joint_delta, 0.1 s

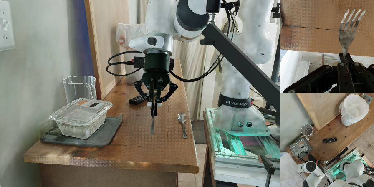R joints 32 -13 16 -153 46 150 -88, 294 365 104, 0 40 -92, -99 -13 -6, 5. Camera 215 1003 356, 17 -94 -29, -98 -18 0

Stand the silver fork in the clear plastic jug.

R423426490551283362530495
